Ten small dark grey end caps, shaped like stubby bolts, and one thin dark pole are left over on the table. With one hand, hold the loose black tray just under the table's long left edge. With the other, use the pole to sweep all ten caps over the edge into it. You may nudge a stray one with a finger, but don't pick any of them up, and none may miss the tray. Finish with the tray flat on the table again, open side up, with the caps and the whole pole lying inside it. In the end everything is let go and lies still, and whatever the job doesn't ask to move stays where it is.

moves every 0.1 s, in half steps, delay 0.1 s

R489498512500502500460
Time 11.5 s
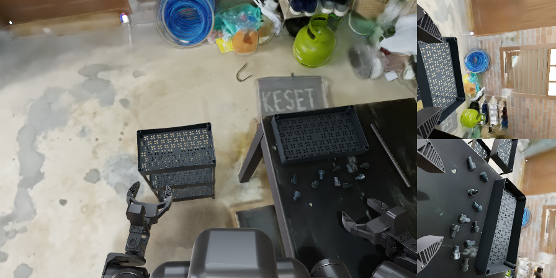C567 R611767307464558573591503542095e583748196 L448768330514527595599499486095e435745185

R479496524500504500460
R451490555503506501460
R433488576504508501461e519512529
R412482594507508502477e524520545
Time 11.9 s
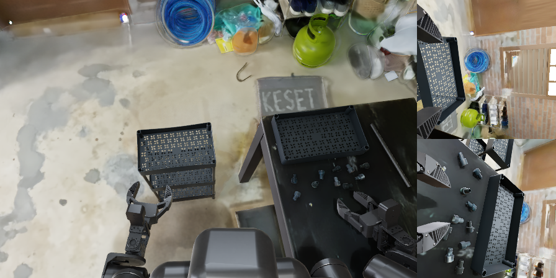C567 R606767315468557576593503536054e583750200 L448768330514527595599499486095e435745185

R408484595505508502487
R402482602505506502495
R406482600505508502500
R407486598505508502500
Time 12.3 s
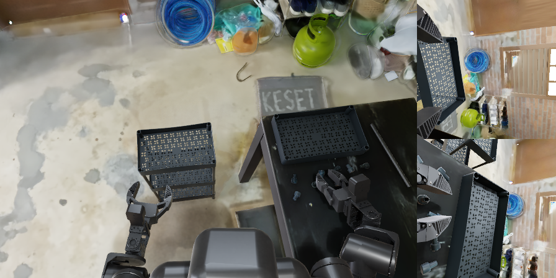C567 R589765334475555580596503528036e585756213 L448768330514527595599499486095e435745185

R408490595505508502500
R410496595505508502500
R409498593506508504500e459518588
R416500586504508505500e458510580
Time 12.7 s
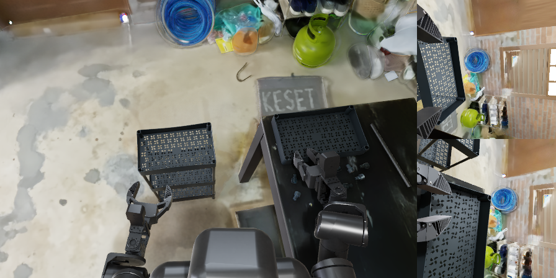C567 R573763354481552583598503520036e578762232 L448768330514527595599499486095e435745185

R426500579503508503500
R444500558
R458498538501502502500
R485500518
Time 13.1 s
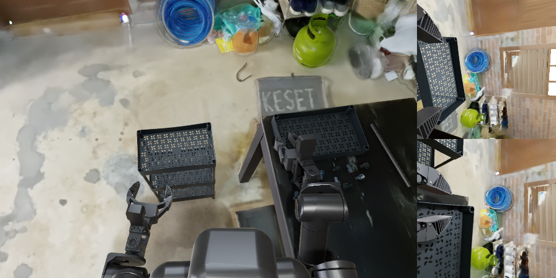C567 R561764367485550585599504516036e570763245 L448768330514527595599499486095e435745185

R489500506e506500504
Re512500498
R506502500
hold
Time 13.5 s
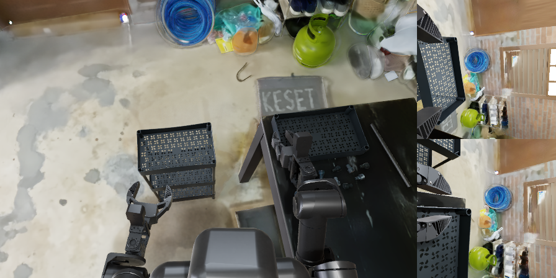C567 R559763369485550585599504515036e570763247 L448768330514527595599499486095e435745185

hold
hold
hold
hold
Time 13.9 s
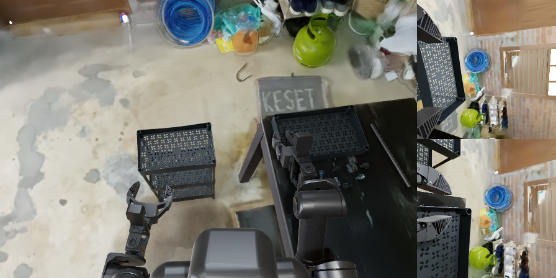C567 R559763369485550585599504515036e570763247 L448768330514527595599499486095e435745185

hold
R501510502
R499522503497500499500
R499546504493500498500
R498558507493500498500e523498492
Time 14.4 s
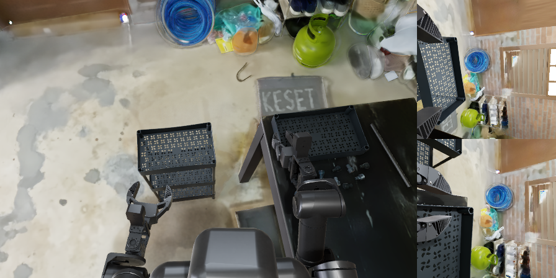C567 R559767369485551585599504515036e570763246 L448768330514527595599499486095e435745185

R498558505493500498500e528498490
R501550504495498498500
R495532504
R496522501
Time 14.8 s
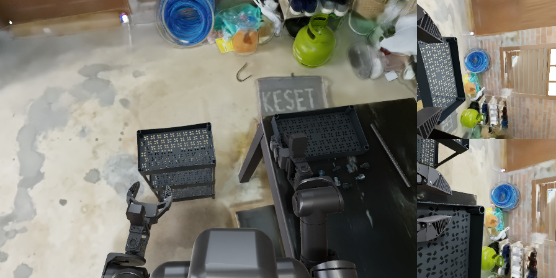C567 R559776371486554583599503515036e574763244 L448768330514527595599499486095e435745185

R496510501498500501464
R497506499498500501464e526496502
R496500499500500500474e528496501
R503500501501500497493
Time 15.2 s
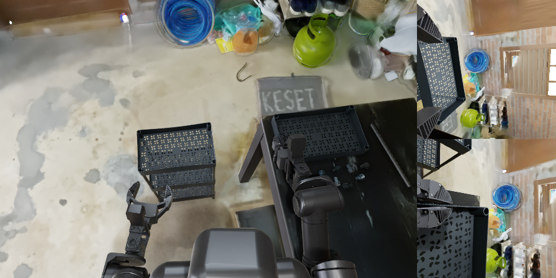C567 R559778371486554583599504515005e576763244 L448768330514527595599499486095e435745185

hold
hold
hold
hold
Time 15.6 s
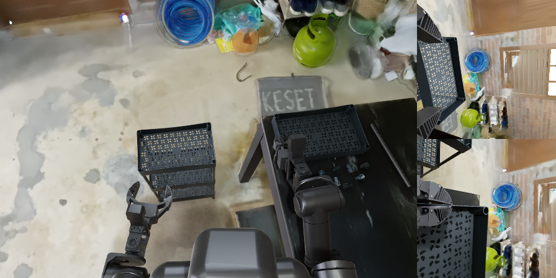C567 R559778371486554583599503515003e578762244 L448768330514527595599499486095e435745185

R498484501
R498470501
R500442494501496502498
R504422488503494501498e528490526
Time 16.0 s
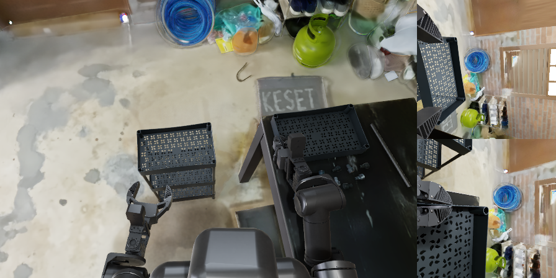C567 R558776370485556582599504516003e578762246 L448768330514527595599499486095e435745185

R506424485506492498498e537488521
R512440485505492496498
R503468490
R504484501
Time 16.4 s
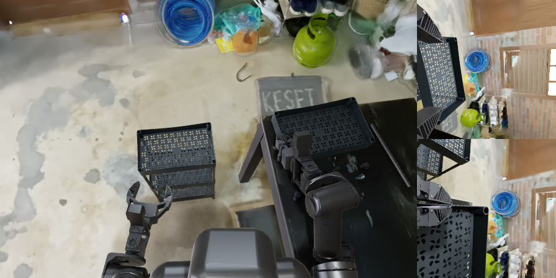C567 R558764367480555581598504522003e582761249 L448768330514527595599499486095e435745185

R505494502
R505494502
R505496502
R504496501
R503496501
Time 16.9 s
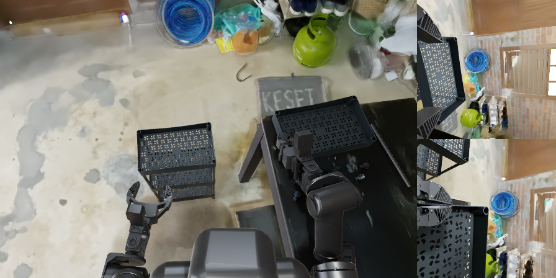C567 R558763367480554581598504522003e583760249 L448768330514527595599499486095e435745185

hold
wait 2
R499498492500496500498 L513500502495504493500
R499500484500490500498 L525500504492506488500
R501504461500478500498 L546494510487510475500e466514529
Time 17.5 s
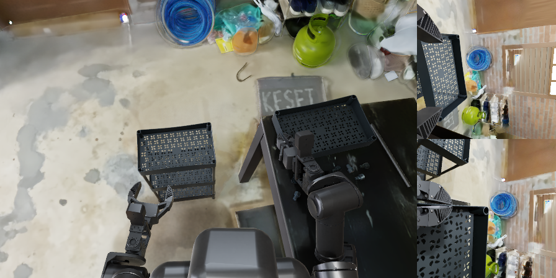C567 R558763366478554581597504524003e586759248 L450769330516529594599496484095e434746187

R502506446499468498498 L565492509481516464500e460522544
R505508428501460496498e618446425 L585490513475524458500
R503506418501454497498e621428416 L598488519472524448500
R507512411499452496498 L601482524470524445500e515560603
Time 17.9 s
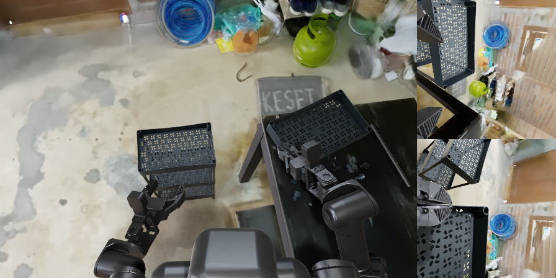C567 R557762354457553573587503549003e603752237 L466769330538538584590464475095e431751196

R507514411499450496498 L597488523468524445500e508550609
R506514409499448496498 L591494524470524451500
R510516406499448496498 L591494524472522450500
R508516408499448498498 L596494522469522447500e516522590
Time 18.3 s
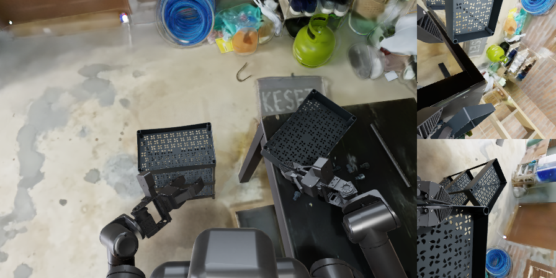C567 R556763335433553552562502578003e619736224 L488768333567534566563427474095e436761217

R507514411499450498498 L600496520466524444500e500512587
R507512415499452496498 L603502517465528447500
R505510416499452498498 L606502518466526446500
R507510428499458498498e506486494 L607498520471522453500e514500576
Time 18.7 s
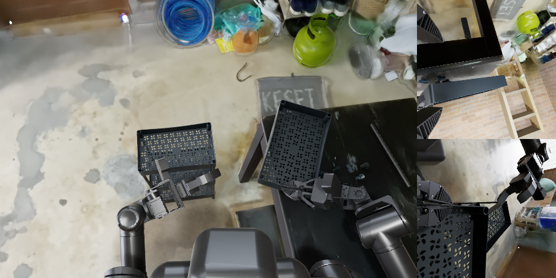C567 R556764317419554524528500596003e625727218 L508766336587517546526404486095e439764234

R506510439499466498498 L605500521475520460500e505496570
R503504459500478500498 L587504519486514477500
R503506472500484500498 L572504517492506488500
R502504487500492500498 L550496515496502495500e498496526
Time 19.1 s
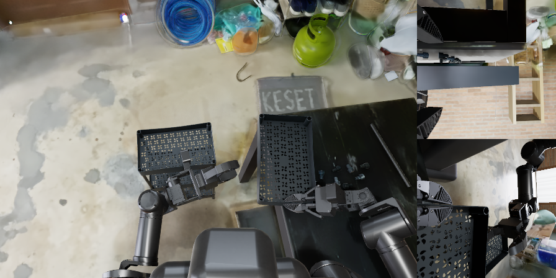C567 R557765305416554505506500600003e626724218 L527766341594501535501400499095e443764246

R501504496 L533498510e478494522
L516504503
L508502497
hold
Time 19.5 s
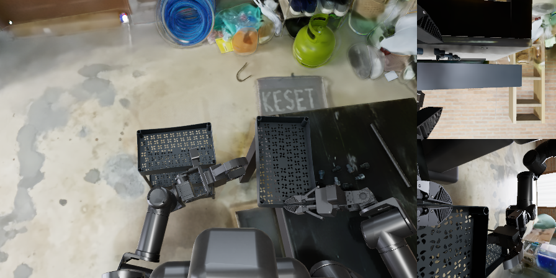C567 R557765304416554503504500600003e626724218 L532766342594500534500400500095e442763249

hold
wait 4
L512500504500500500483
L524498509500500500483
L545496514500500500486e500494525
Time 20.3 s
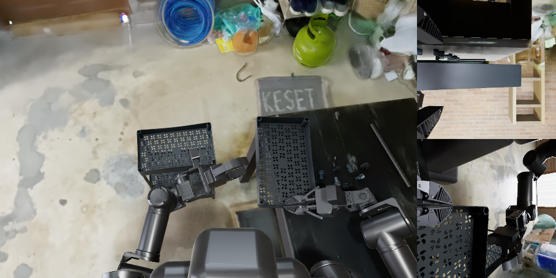C567 R557766304416554503504500600003e626724218 L533766343594500534500400500089e442763250

L559496518500500500494e501492534
L550498510
L539498508
L519498506502500499460
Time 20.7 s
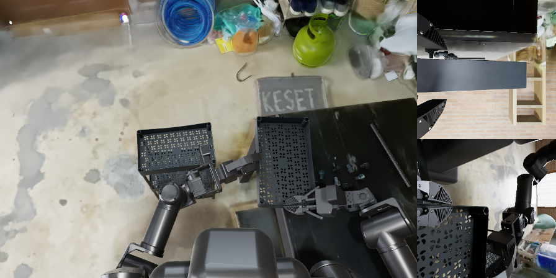C567 R557766304416554503504500600003e626724218 L543766346594500534500400500078e443762255

L509498501502500499460e474492516
L503500501500500500460e469494515
L503504497501502502460
L503500497500502500460
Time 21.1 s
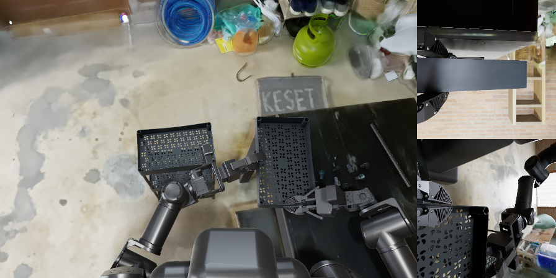C567 R557766304416554503504500600003e626724218 L544765347594500535500400500050e441761257

L501498497500502500460
L501498497500500500460
hold
hold
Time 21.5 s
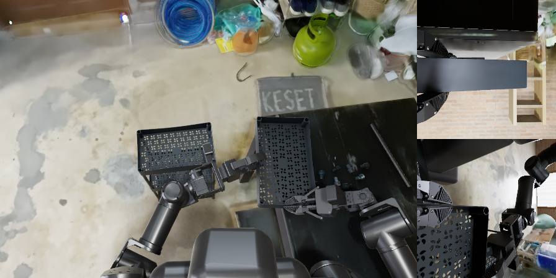C567 R557766304416554503504500600003e626724218 L544765347594500535500400500050e441761257

hold
hold
R501498502500500500532
R501498502500500500532
R503488501500500500526 Le477494512
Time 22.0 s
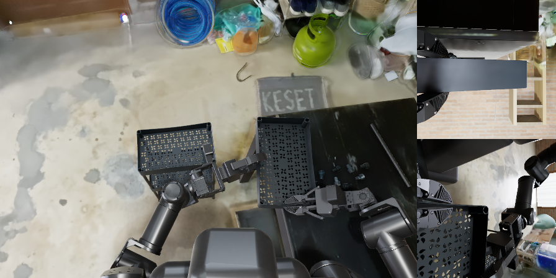C567 R557766304416554503504500600016e626724218 L544765346594500534500400500050e441761257

R504480499500500500510 L498500505e472490516
R515458499499502498500
R522440501
R548448509500512500500 L492500501
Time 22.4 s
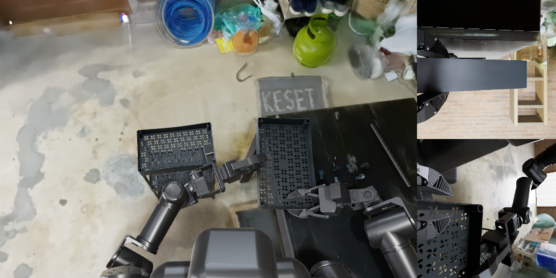C567 R558759305416554503504500600033e626723217 L545765346594500534500400500049e437760258

R568466514500520500500 L485502494e465492502
R605492523498532501500 L467506480500496500490e449496480
R631508531498538501500 L454510465501492502490
R645520532496542501500 L433512447498490501490
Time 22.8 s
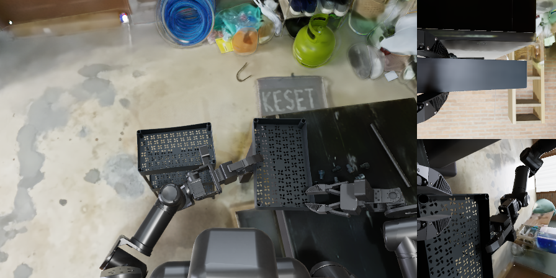C567 R574753308418554517520500598033e624724212 L540765344593500536500400499049e432760255

R645520532498544501500 L415514438498488501490
R640520532498542501500 L411516438498486501490
R636518531499540503500 L417512438497488499490
R636520531499540503500e494518513 L424520440497490499490
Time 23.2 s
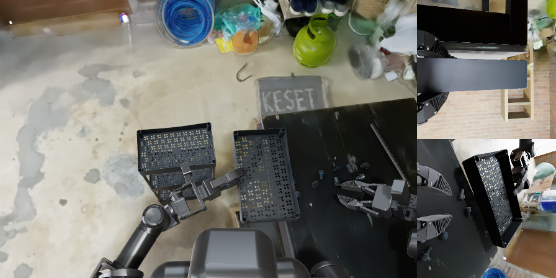C567 R603757315425554539548502588033e622726209 L524768333590500544501400499049e420759238

R638526531498542501500 L426528445497490499490
R633536530496540501500 L452548459498492501490
R628542528496538499500 L474562473
R624548527496536499500 L494574487
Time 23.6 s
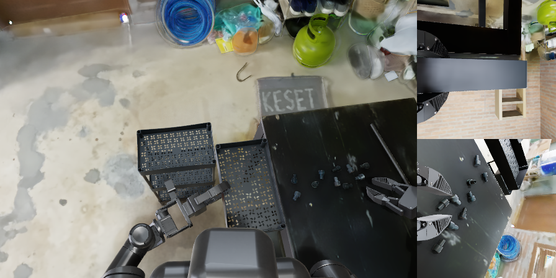C567 R630763321439554558570503571033e622728212 L512774324587500549500400499049e413755226

R622552528496534499500 L503584497
R619554526496534499500 L511572500
R619552526496536499500 L513560500e527514510
R607546522496532499500 L509538501e519510506
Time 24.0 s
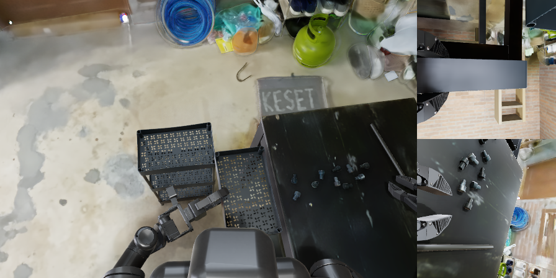C567 R655773327456556570586503551033e624729220 L512789323587501549501400500049e416757227

R594540520497528499500 L505522502
R567530515498520501500 L499506504
R546524510498512501500
R523512505498506501500
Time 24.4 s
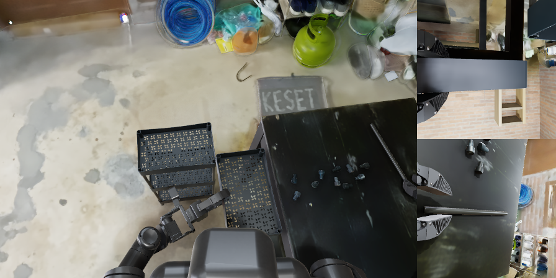C567 R672779331469558576594504535033e626729228 L513793323587501550501400500049e419758227

R507506502
hold
hold
hold
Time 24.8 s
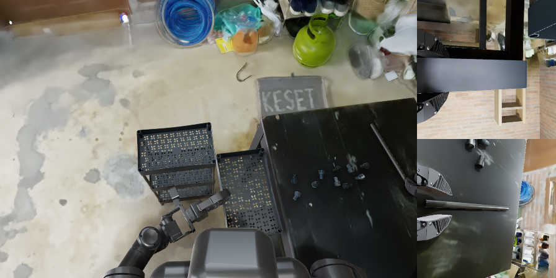C567 R674780331470558576594504534033e626729230 L513793323587501550500400500049e418758227

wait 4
R499502498 L504500501
R497506499 L506500500
R498508501 L509502501
R496508499 L509502501
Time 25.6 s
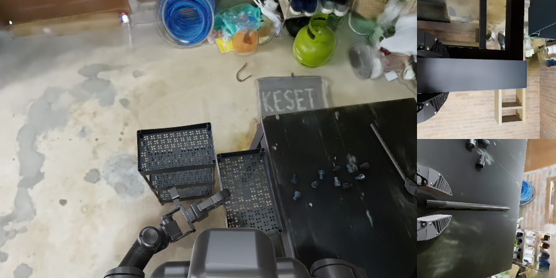C567 R674781331471558576594504533033e626729230 L514793323587500550500400500049e418758228

R497506499 L507502502
R497506499 L507502502
R497508499 L509502501
R496510499 L511500500
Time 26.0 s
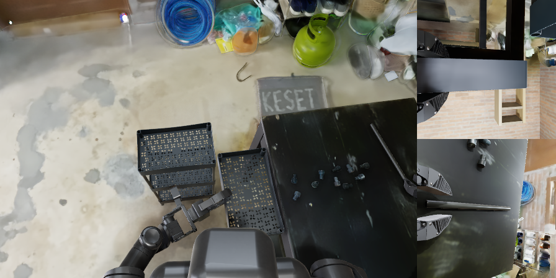C567 R673782331471558576594504533033e626729231 L515793323587500550500400500049e419759228

R496510499 L511502500
R497506499 L506500500
L506502500
L509500501
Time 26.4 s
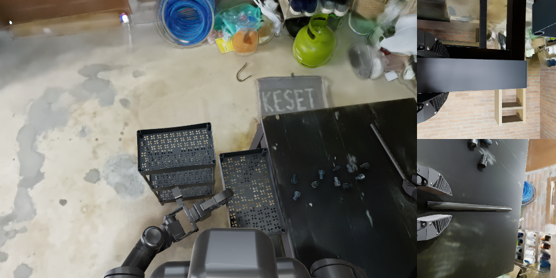C567 R673783331471558576594504533033e626730231 L516793323587500550500400500049e420759228

R500500500 L500500500
L500500500
hold
hold
L497500499
L496500499
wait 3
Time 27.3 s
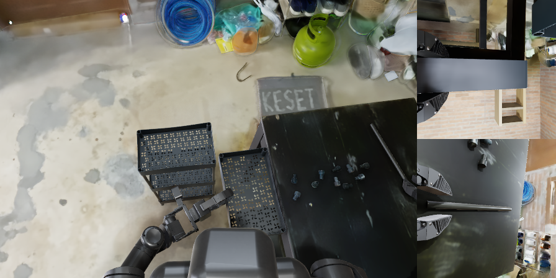C567 R673783331471558576594504533033e626730231 L516793323587500550500400500049e420759228

hold
R500504500
R500506500
R498508501
R498508501
R499508498
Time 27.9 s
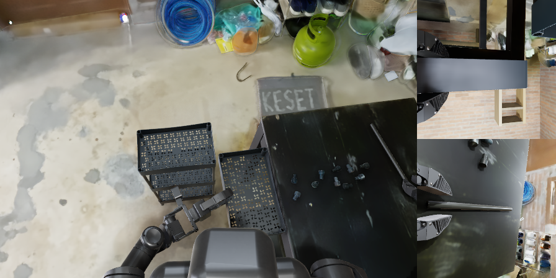C567 R673784331470558576594504533033e625730231 L516793323587501550500400500049e420759228

R499508498
R500510500
R498508501
R500508500
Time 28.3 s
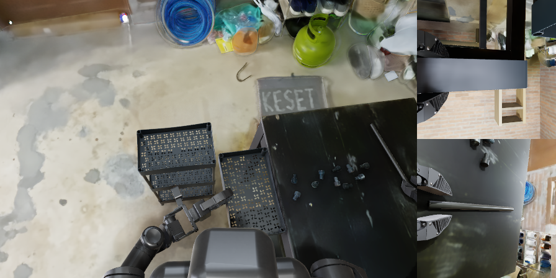C567 R673785331470558576594504533033e625731232 L516793323587500550500400500049e420759228

R500508500
R500510500
R498508501
R499508498
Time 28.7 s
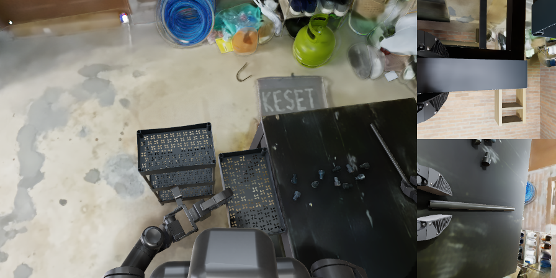C567 R673786332471558576594504534033e625731232 L516793323587500550500400500049e420759228

R499512498
R500500500
R500500500500500500500
hold
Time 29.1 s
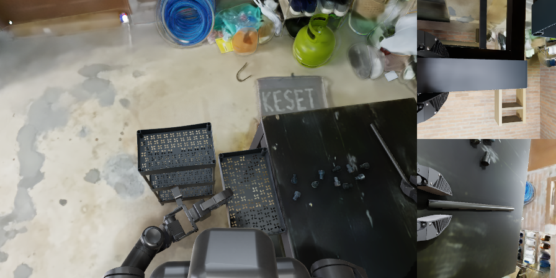C567 R673786332470557576594504534034e625731233 L516793323587500550500400500049e420759228

hold
R500498500500500500466
R500496500500500500466
R500498500500500500475
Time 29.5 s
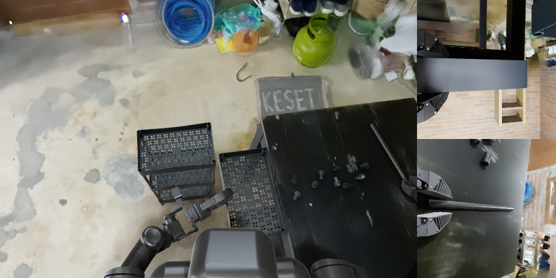C567 R673786332470557576594504534019e625731233 L516793323587500550500400500049e420759228

R502500499500500500488
R502500499500500500488
R500500500500500500488
hold
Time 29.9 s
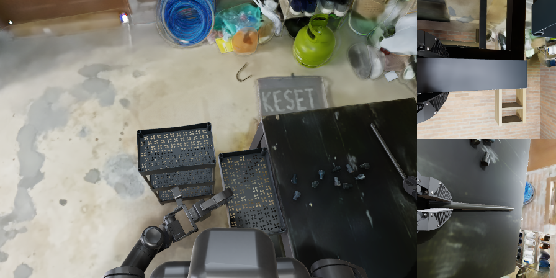C567 R673786332470557577594504534013e625731232 L516793323587500550500400500049e420759228

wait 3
R499498496
R496496495
R481494483500506500490
R469494473500510500490
R451494458500512500490
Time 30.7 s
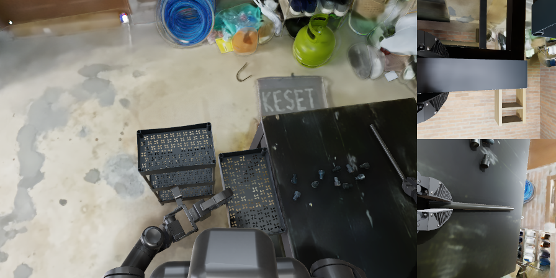C567 R671785330473558577595504531013e623732227 L516793323587500550500400500049e420759228

R442492450500514500490
R439494445500516500490
R439490447499516498490
R439490453499512498490
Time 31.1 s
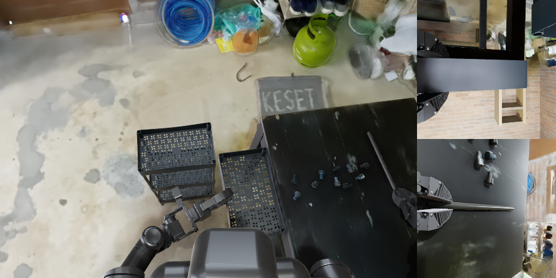C567 R660785320481558579598504520013e614736209 L516793323587500550500400500049e420759228

R441490459502510499490
R437492471502506499490
R431494479
R426492488
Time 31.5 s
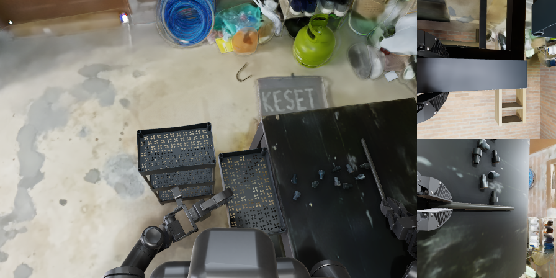C567 R647784313487558580599504514013e602738197 L516793323587500550500400500049e420759228

R424496488
R425498490
R425498490
R427496491
